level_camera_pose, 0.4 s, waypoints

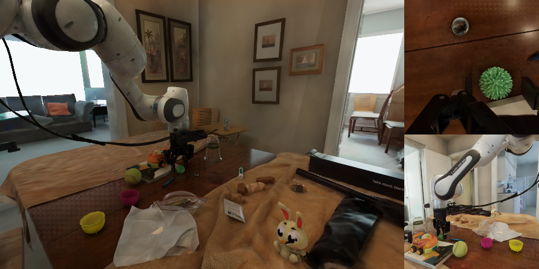R -99 362 804, 0 100 1, -78 0 -62, 62. Camera 385, 0 25 97, 100 0 0
R475590451500600501422500438062

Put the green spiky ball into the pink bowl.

R475590451500600500422500438058
